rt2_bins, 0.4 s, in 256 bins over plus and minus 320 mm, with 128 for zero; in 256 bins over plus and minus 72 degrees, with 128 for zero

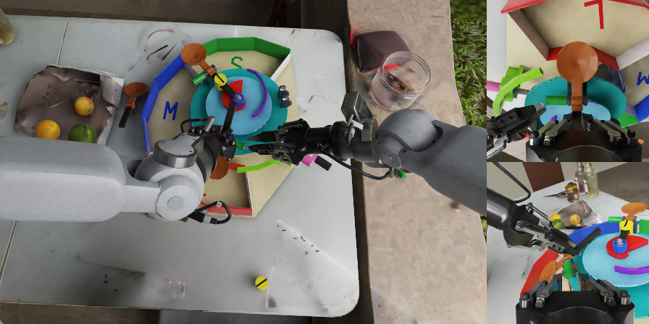R 460 -29 142, 14 87 -47, 93 -28 -25, 22. L 490 23 144, 66 -20 -73, 29 96 0, 14. Camera 122 -27 896, 37 1 -93, 4 -100 0

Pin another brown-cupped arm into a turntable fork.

0 128 128 128 128 128 128 196 128 128 128 128 129 128 171
